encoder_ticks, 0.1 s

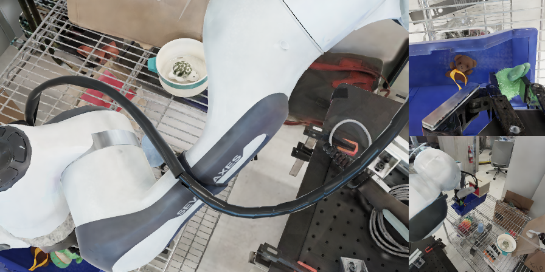R joints -14 56 47 -91 -50 127 -37, 636 289 123, 4 2 -100, -100 3 -4, 29. Camera 371 351 848, 20 -41 -89, -90 -45 0
1893,2690,2587,1014,1482,3491,1625,29

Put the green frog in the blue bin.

1932,2767,2567,1097,1466,3466,1554,0
